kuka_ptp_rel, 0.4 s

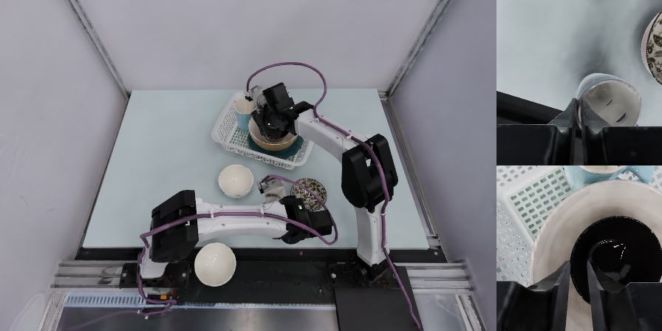R joints 30 120 99 -27 -3 -10, 461 -25 119, 54 39 -74, 65 -75 8, 20. L joints -80 117 93 -69 -35 -102, 137 -56 87, 56 14 -82, 35 -93 8, 5. Camera -119 13 856, 51 2 -86, 1 -100 -2

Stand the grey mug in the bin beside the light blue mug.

R: PTP_REL {A1 -0.34, A2 -4.44, A3 3.14, A4 -8.02, A5 -0.28, A6 -0.23}
R: GRIP(20.2)
L: PTP_REL {A1 0.36, A2 -1.06, A3 6.85, A4 -7.88, A5 -0.01, A6 0.55}
L: GRIP(0.0)
